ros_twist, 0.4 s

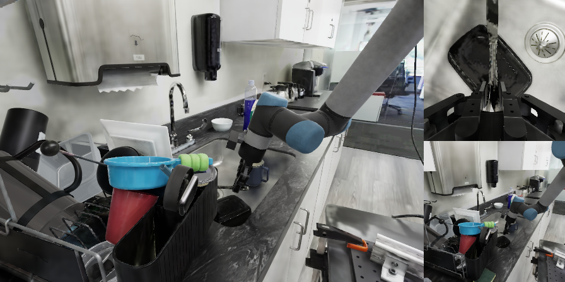R 593 -62 144, 28 13 -95, 42 -91 0, 17. Camera 311 481 529, 54 -76 -36, -82 -57 -1

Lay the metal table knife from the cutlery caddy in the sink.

twist: {linear: {x: 0.000, y: -0.001, z: -0.085}, angular: {x: 0.00, y: 0.00, z: 0.00}}
gripper: {position: 0.005}
